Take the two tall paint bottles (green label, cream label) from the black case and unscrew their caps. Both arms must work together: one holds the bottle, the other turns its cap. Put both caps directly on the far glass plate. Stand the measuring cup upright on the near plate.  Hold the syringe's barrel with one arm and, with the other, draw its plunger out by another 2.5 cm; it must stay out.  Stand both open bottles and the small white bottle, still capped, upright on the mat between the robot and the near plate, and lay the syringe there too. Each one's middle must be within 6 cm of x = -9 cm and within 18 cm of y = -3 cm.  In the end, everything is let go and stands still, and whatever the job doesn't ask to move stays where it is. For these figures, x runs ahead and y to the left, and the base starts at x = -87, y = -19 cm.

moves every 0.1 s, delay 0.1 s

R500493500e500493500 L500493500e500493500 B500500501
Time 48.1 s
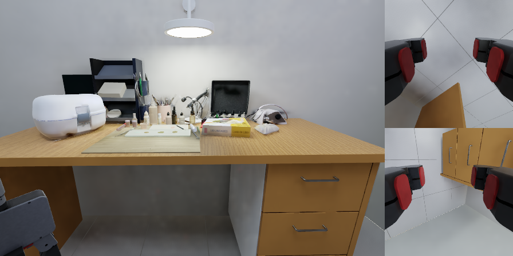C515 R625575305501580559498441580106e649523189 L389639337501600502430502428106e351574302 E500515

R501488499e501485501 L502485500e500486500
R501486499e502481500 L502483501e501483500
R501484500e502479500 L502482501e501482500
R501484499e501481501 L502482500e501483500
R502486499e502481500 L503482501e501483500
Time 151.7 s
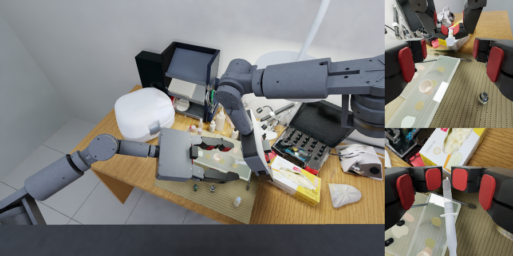C550 R574669340549587504496507400002e575541310 L531655339593537507500518402106e379618281 E500550

R487500502496472499498e497482495 L444486496499500501500
R481500504495459499498e501475494 L433486495
R474500504494453500498 L429488494497500501500
R469500504494450499498 L427490493496501501500
R462500503496451499498 L426491494497501501500
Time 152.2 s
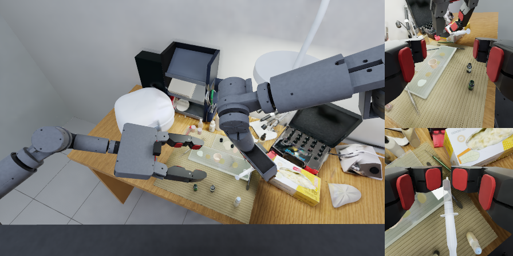C550 R562669342537588530565498424002e577532308 L496648337592539505500514401106e357611274 E500550

R455501503497451500498 L427491494497501501500
R448501501497451499498 L427491494497501502500
R443501500497451499498 L427491494497501501500
R439502500498451500498 L428491494497501501500e479482487
R438502499499452501498 L430491493497501501500
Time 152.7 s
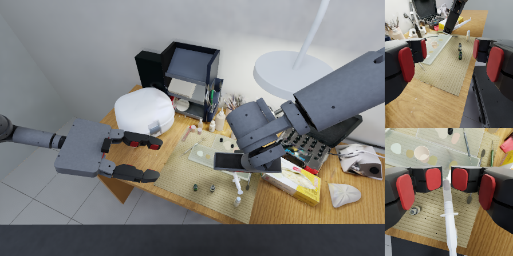C550 R534670342501590544600495507002e582526308 L457643334591541502498509400106e340600266 E500550

R438503500500455501498 L441492494497501501500
R437503501501458502498e515503504 L452493496
R437503502503462505498e513508505 L468495498499500501500
R438504504504465507498 L480497498
R438505506506471511498 L491499499
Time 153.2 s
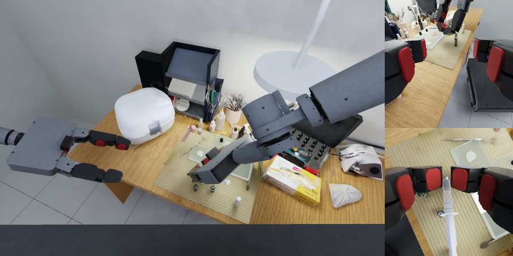C550 R500671343464586535565497576002e591532310 L434640333590543500498506400106e334593264 E500550

R438505509508477515498
R442507510508482516498
R444509510508486517498
R462515508506491512498e524573502
R478519504504494507498e515557496
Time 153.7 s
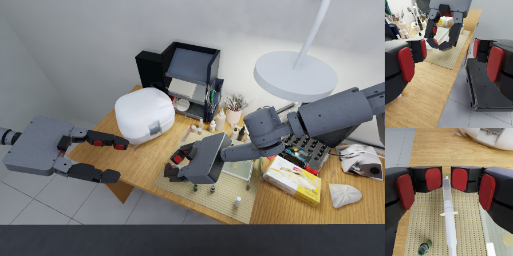C550 R470676348432567530539499592002e600558314 L434640332591542500497505400106e334593264 E500550

R490519500501497504498
R497516499
R500509499
R500502499
R500498500500500500540
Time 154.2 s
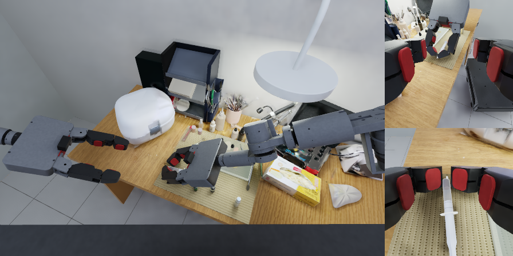C550 R469682349430565529538500593012e604570313 L434640332591542500497505400106e334593264 E500550

R500496500500500500540
R500492500500500500540e506502499
R500489501500500500540e507501500
R499486500500501500540
R498483498500501499526
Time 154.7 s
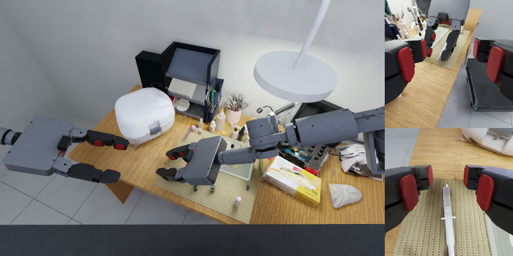C550 R469677348430565529538499593101e603568313 L434640332591542500497505400106e334593264 E500550

R490479490499504498511
R482474485498507497500
R483480485498505498500e475483503
R489489490499503498500e477479502
R495494497
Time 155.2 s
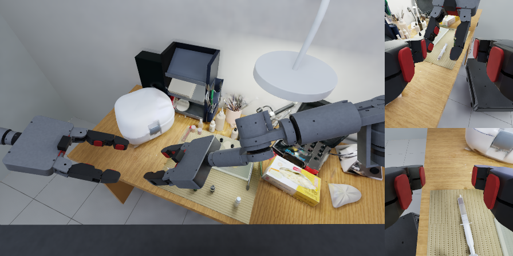C550 R462667342434568533545500589106e597564314 L434640332591542500497505400106e334593264 E500550

R498498499
hold
hold
hold
hold
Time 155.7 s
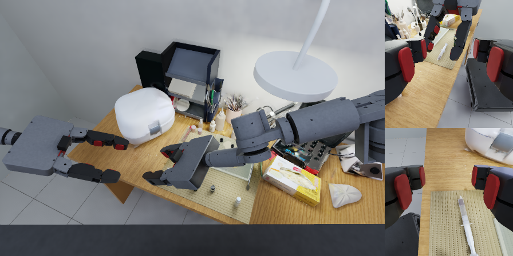C550 R461666342435568533545500589106e595562314 L434640332591542500497505400106e334593264 E500550

hold
hold
hold
hold
hold
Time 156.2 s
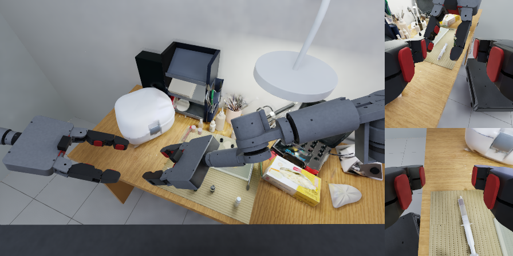C550 R461666342435568533545500589106e595562314 L434640332591542500497505400106e334593264 E500550

hold
hold
hold
hold
hold
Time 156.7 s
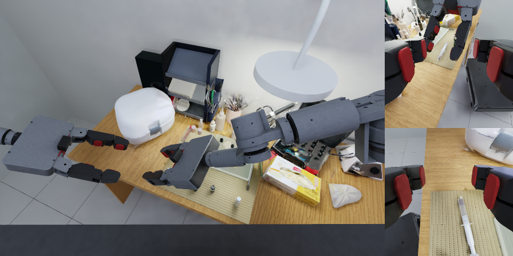C550 R461666342435568533545500589106e595562314 L434640332591542500497505400106e334593264 E500550

done
